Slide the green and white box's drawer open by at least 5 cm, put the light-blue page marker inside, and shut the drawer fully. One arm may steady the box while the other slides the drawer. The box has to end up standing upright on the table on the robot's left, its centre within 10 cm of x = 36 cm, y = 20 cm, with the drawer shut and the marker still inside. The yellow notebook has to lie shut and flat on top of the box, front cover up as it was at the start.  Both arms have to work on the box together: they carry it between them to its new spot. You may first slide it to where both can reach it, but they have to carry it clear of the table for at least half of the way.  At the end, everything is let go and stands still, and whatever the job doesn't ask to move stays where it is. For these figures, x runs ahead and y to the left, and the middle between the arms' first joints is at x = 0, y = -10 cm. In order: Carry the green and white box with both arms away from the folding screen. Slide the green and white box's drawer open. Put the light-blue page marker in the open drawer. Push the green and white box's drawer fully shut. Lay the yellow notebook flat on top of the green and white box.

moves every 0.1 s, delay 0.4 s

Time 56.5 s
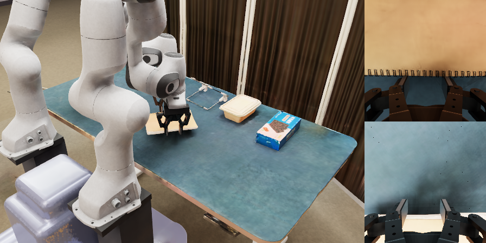C532 R492692535498600504402499479045e463537477 L484691577501600495402500479045e399550560

R478482521500495500500 L472485506499495499500
R477481522501495500500 L472484506499495500500
R477481521502495500500 L472484506499495500500
R476481521501495500500 L472484505499495500500
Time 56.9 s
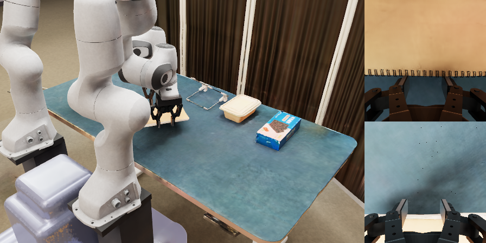C532 R482685542498600504405499470045e457535472 L471684583501600496405500470045e389543556

R477481522501495500500 L473484506499494500500
R477481522501495500500 L473484506500495500500
R476481522501495500500 L473485506499495500500
R476482521501495501500 L473485505499495500500
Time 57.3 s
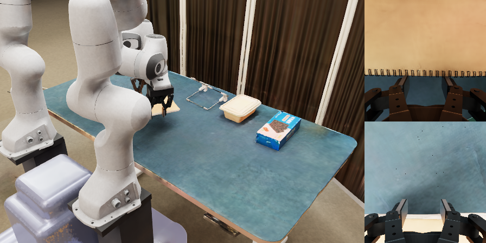C532 R473678549498600504407499462045e453534468 L459678588502600496407500463045e379538550

R475485523501495501500 L472488506499495500500
R474488524501495500500 L472491506500494500500
R472493525501494500500 L470497506499494500500
R471497527501493501500 L469500508499493499500
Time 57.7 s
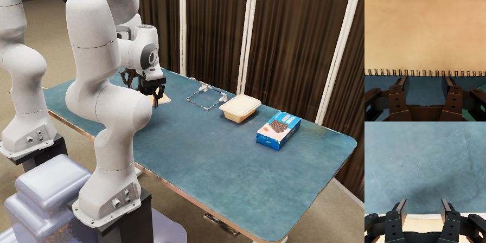C532 R464672555498600503411499455045e451534467 L446671593502600496411500455045e371535543

R472499527502494501500 L471500507499494499500
R472498527501494501500 L472500507499494500500
R470497527502494500500 L471500506499494500500
R470497527501494501500 L471500507499494500500
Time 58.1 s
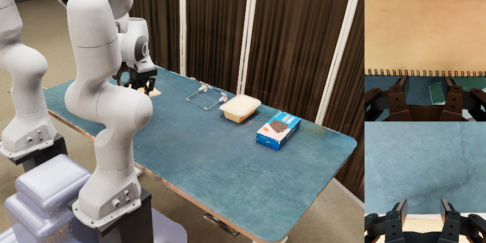C532 R456670561498600503415499448045e450534469 L435670598502600496415500448045e365534539

R469498527502494501500 L471500506500494500500
R470498527501494501500 L471500506499493500500
R469498528502494501500 L471500507499494500500
R468498528501494501500 L471501507499494500500
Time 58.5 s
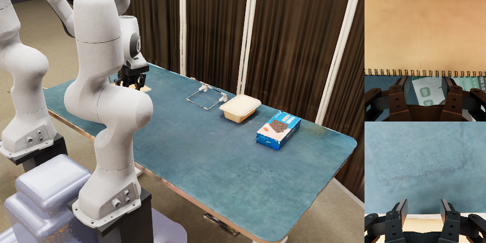C532 R445671569497600502420499440045e451536476 L421670604503600496420500440045e361533536

R469498527502494501500 L472500507499494500500
R469498526501494501500 L472501506499494500500
R468498527502494501500 L471501507499494500500
R468498527501493501500 L471501507499493500500
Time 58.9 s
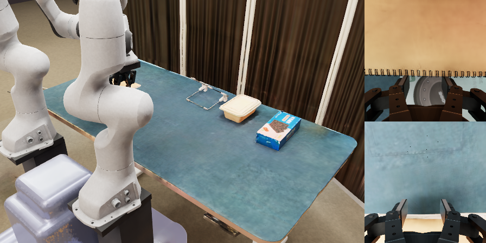C532 R435671577497600502426499432045e452538483 L408670609503600497426500432045e358533534

R468498526501494502500 L472500508500494500500
R471502523501496502500 L476504506500496500500
R475505519501497501500 L482507505499497500500
R483504514 L490507500
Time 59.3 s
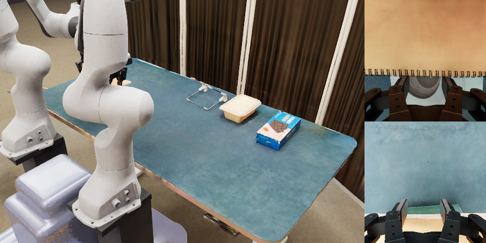C532 R425671585497600502434500425045e452542490 L394670614503600497434500425045e356533534

R486505512 L495509500
R488506511 L498510499
R488506509 L498510498
R492503508 L500508497
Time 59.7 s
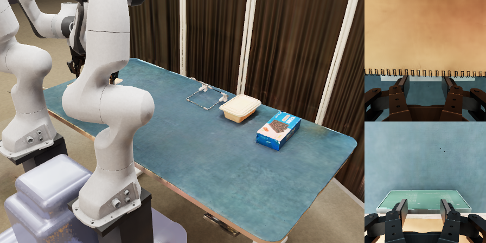C532 R417673591497600501438499422045e451545497 L384672618503600497438500422045e355533535

R495500507 L503505497
R498500504 L499504498
R500500502 L497503500
R502499500 L497501501
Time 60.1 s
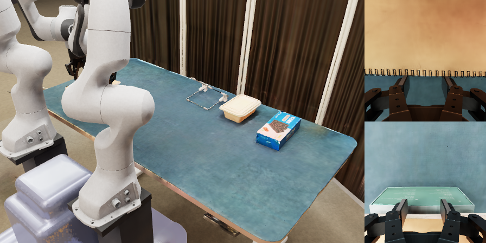C532 R415676592497600501438499422045e451547500 L383675619503600497437500422045e356533539

R505498497 L495500502
R507498495 L494500505
R507499493 L492499506
R505500494 L493500505
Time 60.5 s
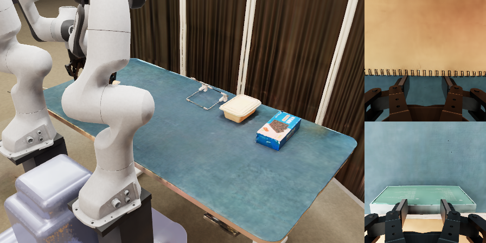C532 R415676592496600502437500422045e451547500 L382676619503600497437500422045e356533540

R503500496 L496500503
R502500498 L498500502
R502500498 L498500502
R501500498 L498500501
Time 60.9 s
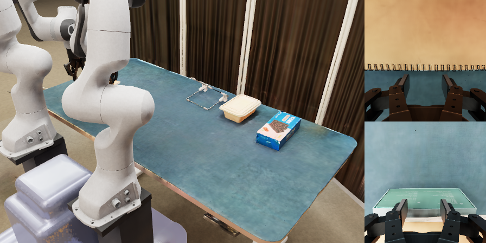C532 R417676591496600503437500422045e451546499 L380676621504600496437500422045e356533541

R501500498 L498500501
R501500498 L498500501
R502500499
hold
hold
